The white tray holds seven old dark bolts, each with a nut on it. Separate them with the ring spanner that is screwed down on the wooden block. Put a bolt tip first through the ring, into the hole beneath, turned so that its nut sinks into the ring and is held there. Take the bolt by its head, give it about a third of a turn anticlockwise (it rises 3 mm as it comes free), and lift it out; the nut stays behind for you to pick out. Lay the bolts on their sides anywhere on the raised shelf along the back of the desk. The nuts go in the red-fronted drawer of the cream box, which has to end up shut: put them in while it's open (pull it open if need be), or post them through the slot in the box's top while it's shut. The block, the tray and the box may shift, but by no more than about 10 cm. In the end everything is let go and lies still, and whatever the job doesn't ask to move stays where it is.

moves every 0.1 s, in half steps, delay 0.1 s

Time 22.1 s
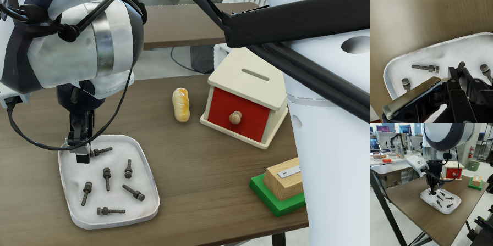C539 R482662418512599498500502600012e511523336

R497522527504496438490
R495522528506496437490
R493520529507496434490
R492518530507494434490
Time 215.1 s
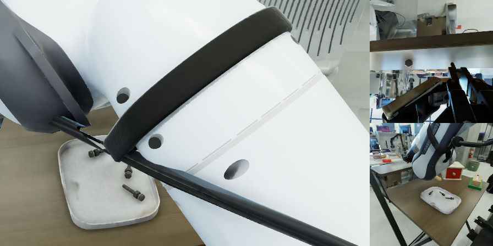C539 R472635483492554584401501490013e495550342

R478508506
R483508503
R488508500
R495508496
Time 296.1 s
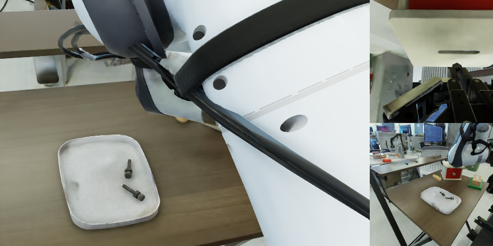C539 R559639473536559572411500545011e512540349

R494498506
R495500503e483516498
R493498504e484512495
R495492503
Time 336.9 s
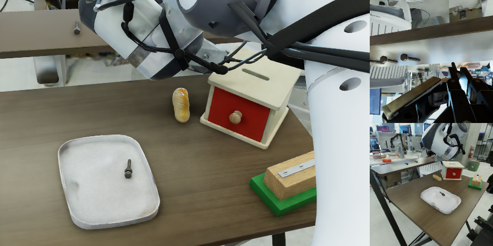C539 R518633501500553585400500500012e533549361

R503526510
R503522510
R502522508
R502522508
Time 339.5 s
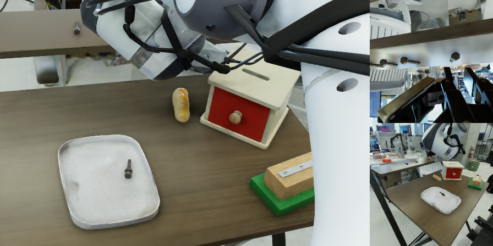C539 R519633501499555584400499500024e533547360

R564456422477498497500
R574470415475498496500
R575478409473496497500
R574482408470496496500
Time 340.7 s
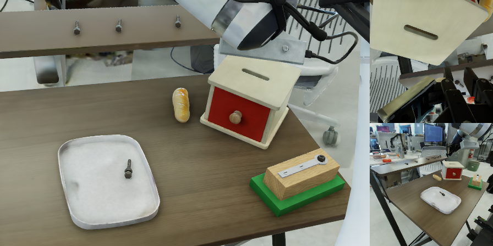C539 R546629473500581559400499500024e537519344

R538488449481496499500
R539488448480496497500
R540494445478494498500
R550498438476494498500
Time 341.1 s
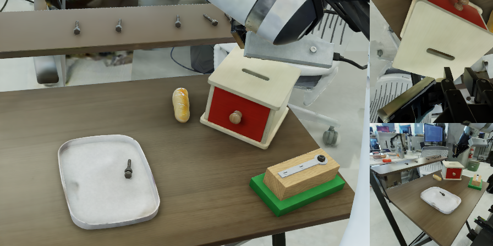C539 R555631463499588547400499500024e539514339

R538492453482494496500
R541494454482496496500
R541496451480494497500
R549502445477494497500
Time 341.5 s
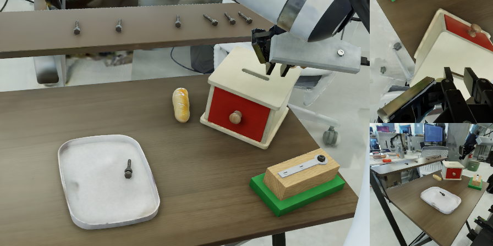C539 R562633456499593536400499500024e540512337

R538496462482494496500
R543500462482496496500
R544504459482494496500
R552510454479494496500
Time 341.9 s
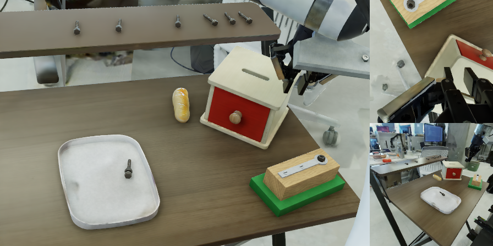C539 R570636447499597524400499499024e542511337

R541504470486494496500
R546510472486494496500
R550520470485494497500
R551524471484494495500
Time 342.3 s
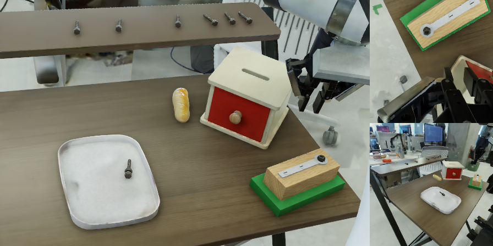C539 R576639439498599514400498500024e543511337

R552536478484492495500
R547542485485490494500
R539540496488490495500
R531540510493490495500
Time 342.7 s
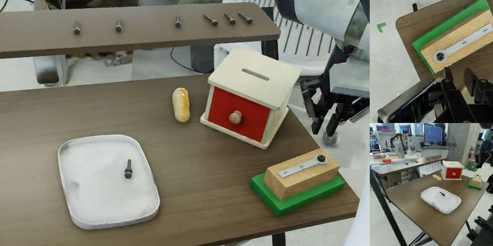C539 R583646430498600503400498501024e545513339

R522534522497490495500
R517530530500490496500
R511524533500490496500
R508516535501490497500
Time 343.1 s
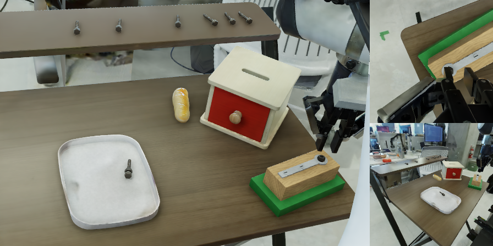C539 R585651428499600499400499501024e545516342

R506514536503490498500
R505514536503492498500
R505514536504492500500
R505516536506492499500e517518518
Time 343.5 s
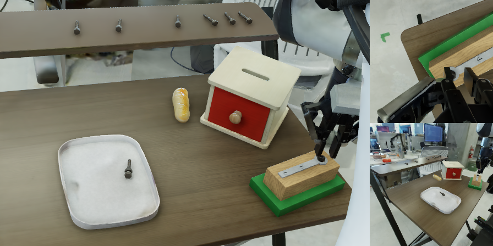C539 R585654428500600497400500500024e545518344

R505512536506492499500
R507506537506492499500
R510500538508492498500
R508498539507492496500
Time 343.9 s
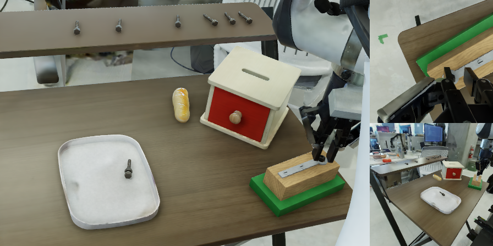C539 R585656427498600497400498500024e546519345

R508498539507492496500
R507498537507490496500
R509498532507492496500
R508502523505494497500
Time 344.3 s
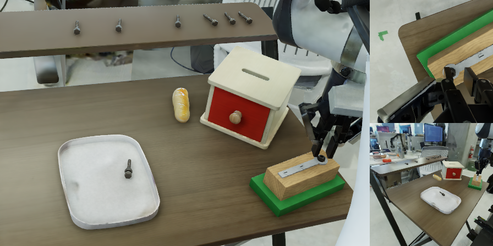C539 R585655430499600498400499498024e546519345

R507502512
R502502503
hold
hold
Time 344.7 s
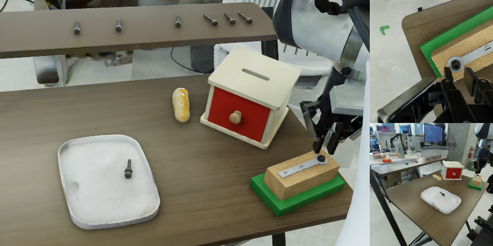C539 R586656432500600500400500496024e547520346

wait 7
R499502498
R501504497
R501508497
R501512497
R501514497
R499518498
R499520498
R500520500
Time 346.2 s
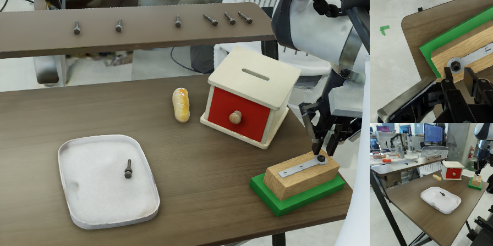C539 R586657432500600500400500496024e547521346

R502516499
R503512501
R501510502
R501508502
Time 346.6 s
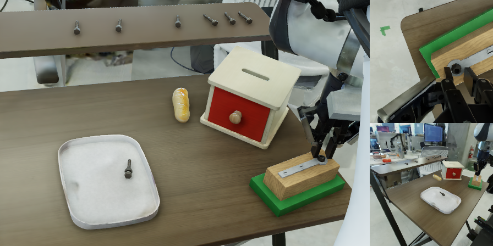C539 R586658432501600500400501496024e547521347

R501506502
R501506502
R501506502
R499506503
R499504503
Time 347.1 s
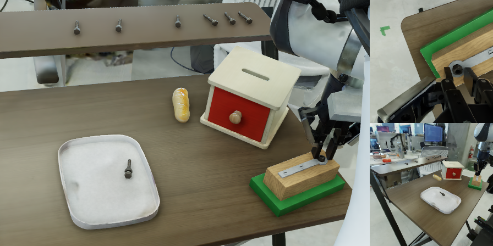C539 R586659432501600500400500496024e547521347

hold
hold
hold
R499500503500500500476
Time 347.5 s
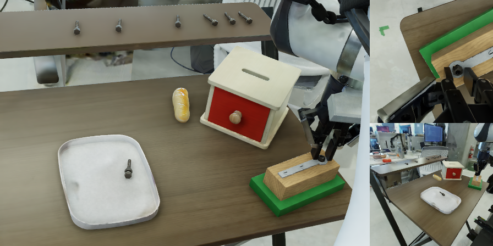C539 R586659432500600500400500496024e547522347

R499498503500500500476
R498500501500500500480
R500500500500500500489
R502500499500500500489
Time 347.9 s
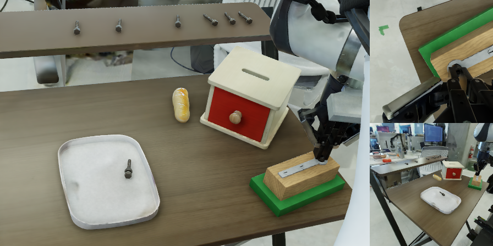C539 R586659432500600500400500496012e547521347

R502500499500500500489
R502486499
R502472499
R497448506506504499490
R492422511513508499490
R479400532527516499490
R461392545538524499490
R445406545543528499490
R436424541545528498490
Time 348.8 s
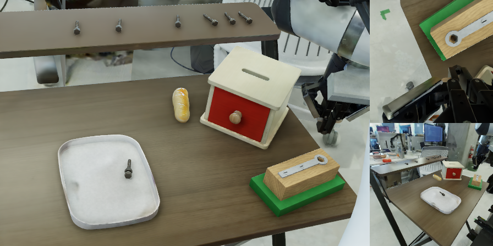C539 R584646443502598518400501504012e546517343

R446454519530522499490
R447464521531522498490
R451464532535524496490
R445462545541528495490
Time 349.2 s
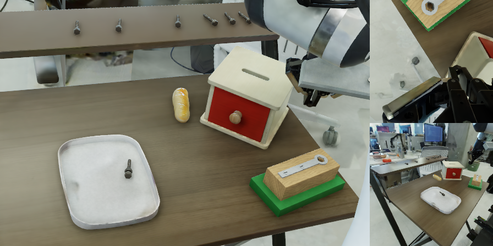C539 R578640450507593536401502515012e542514340

R437462552544528493490
R434468558543528492490
R437478563544528489490
R457490545530522492490
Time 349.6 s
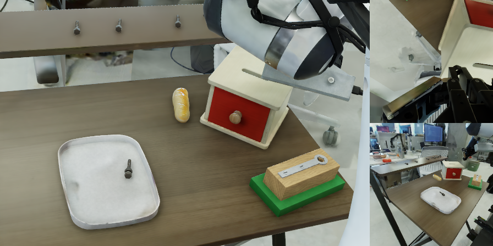C539 R569633459517582555404501529012e536516341

R459496553529520490490
R465492564531520489490
R472488560526518490490
R467496560524516489490
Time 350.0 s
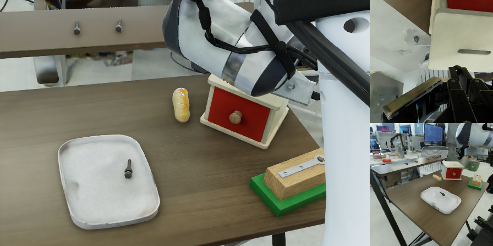C539 R564633465525574563407500537012e528522344

R469500554522514490490
R473500550520512491490
R479508540517508493490
R485512531515506494490
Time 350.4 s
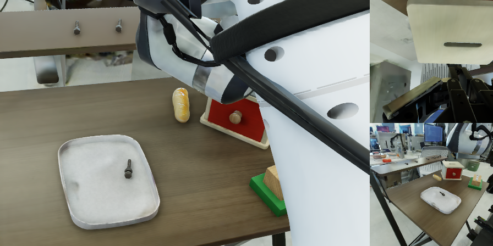C539 R559634471532567567409501543012e518531347

R493512525511506496490
R495512516508504498490
R492510514506502499490
R491508512
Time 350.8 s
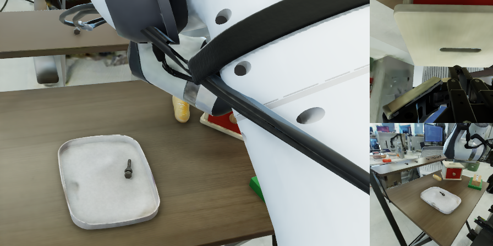C539 R559638473535563569410501545012e515537349

R490508510
R489506509e487514501
R489502509e488510500
R491498508
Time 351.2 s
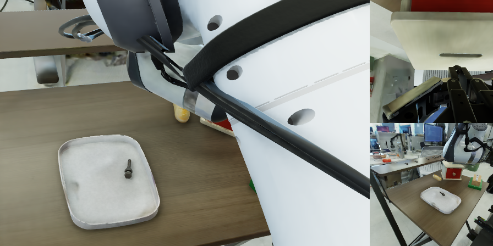C539 R559640473536562570411501545012e514539350

R491494505
R490492506
R489490504
R490492503
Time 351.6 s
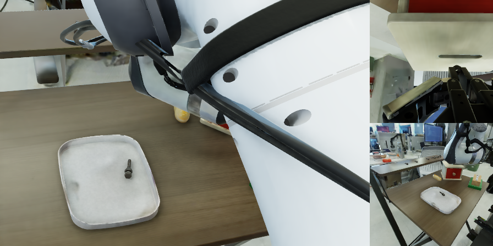C539 R559640474536562570411500545012e514540350

R493496499
R498500497
R502504495
R503504494
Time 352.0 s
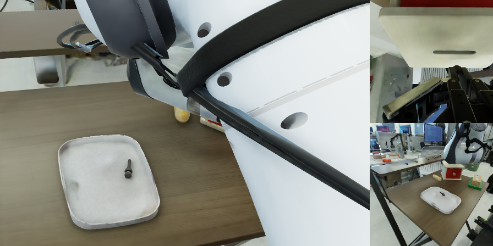C539 R558639475535561571411500545012e513540350

R504502495
hold
hold
hold
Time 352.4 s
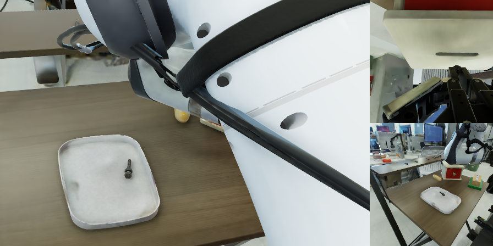C539 R558640474536561570411500545012e513540350

hold
R497504499
R497508499
R497512499
R497516499
R497520499
R498522501
R499522503
R500520504
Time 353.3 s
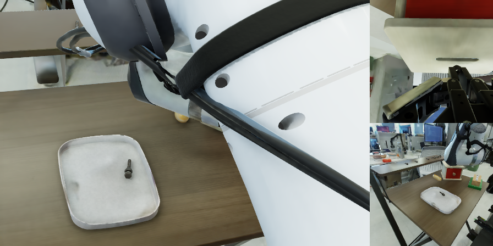C539 R558642474536562570411501545012e512541350

R501514506
R501510506
R502506508
R502504508
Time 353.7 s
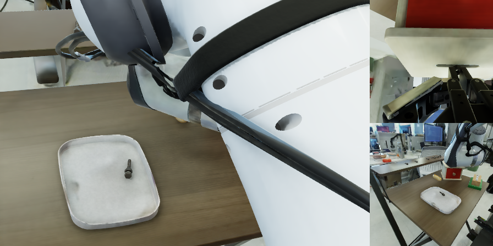C539 R558643473536562569411501545011e512542350

R502504508
R502504508
R500504509
R500502509
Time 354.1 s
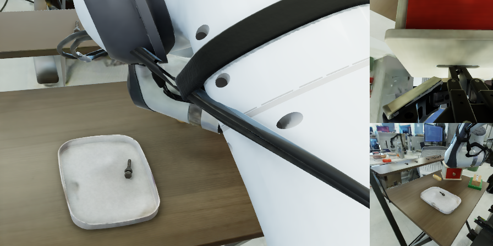C539 R558644473536562570411501545011e513542351

R499500507
R498500505
R497500504
R499500503
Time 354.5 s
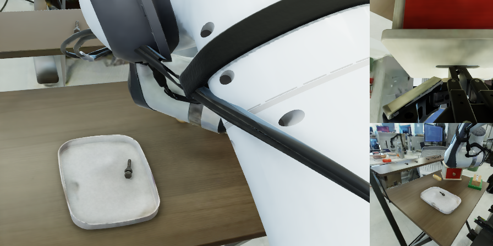C539 R558644474535562570411500545011e514542351

hold
hold
R502498499499500498514
R502498499499500498511
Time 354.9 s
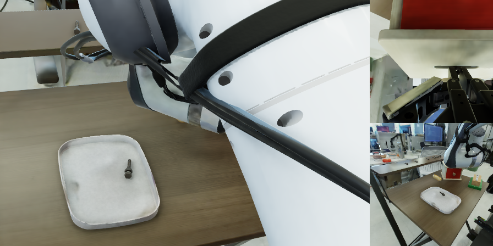C539 R558644474535562570411500545011e514543352

R502498499499500498511
hold
hold
hold
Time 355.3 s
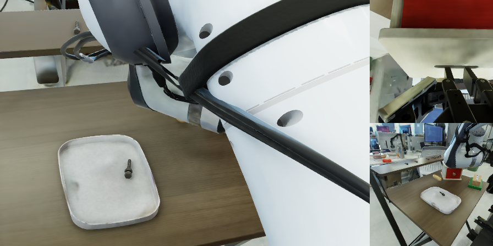C539 R558644474535562571410500544022e514543352

hold
hold
R496500497
R496502497
